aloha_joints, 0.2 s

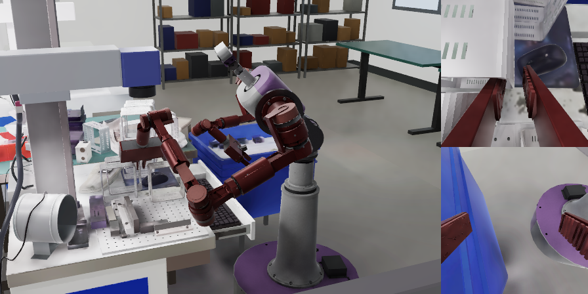R joints 151 -32 -121 -116 93 127 -124, 158 -411 -83, -73 2 -69, 7 100 -4, 92. L joints -22 73 -34 -94 -74 79 10, 658 59 109, 13 -60 -79, -97 -24 2, 17. Base. Camera 498 1871 841, -8 -94 -34, -100 9 0
[-0.381, 1.279, -0.591, -1.648, -1.296, 1.381, 0.166, 0.18, 2.642, -0.566, -2.105, -2.027, 1.615, 2.215, -2.161, 1.00, 0.000, 0.000, 0.000]

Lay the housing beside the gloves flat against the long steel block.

[-0.373, 1.286, -0.582, -1.643, -1.285, 1.369, 0.168, 0.00, 2.642, -0.566, -2.105, -2.027, 1.615, 2.215, -2.161, 1.00, 0.000, 0.000, 0.000]
